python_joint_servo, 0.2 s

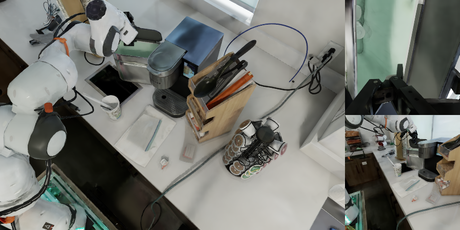R joints 20 22 0 -88 -1 147 74, 764 284 296, 55 21 -81, 63 53 57, 61. Camera 263 -377 1056, 35 30 -89, 65 -76 0
arm.servo_j([0.350, 0.389, 0.008, -1.534, -0.017, 2.563, 1.284])
arm.gripper.move(0.061)

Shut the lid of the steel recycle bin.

arm.servo_j([0.350, 0.292, 0.009, -1.749, -0.020, 2.674, 1.280])
arm.gripper.move(0.068)
